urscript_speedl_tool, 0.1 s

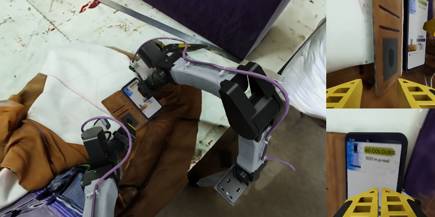R -74 704 351, -47 88 8, 63 28 73, 0. L -131 704 190, 20 68 70, 63 -64 44, 36. Camera 759, 0 93 37, 100 0 0

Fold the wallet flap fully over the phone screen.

speedl(in_tool([0.002, 0.000, -0.003, 0.00, 0.00, 0.00]), a=5) # right
rq_move(255) # right
speedl(in_tool([-0.005, 0.056, 0.008, 0.00, 0.00, 0.00]), a=5) # left
rq_move(155) # left
